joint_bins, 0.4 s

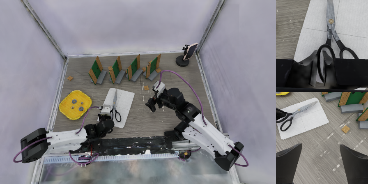R joints 34 37 37 -25 -10 -4, 197 -138 202, 64 65 -42, 71 -70 -1, 86. L joints -71 59 11 4 -53 -33, 187 149 50, 90 -14 -42, -19 -98 -7, 10. Camera -154 -35 977, 46 -3 -89, -11 -99 -2

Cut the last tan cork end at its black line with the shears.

128 128 128 128 128 128 255 128 128 128 130 126 128 0
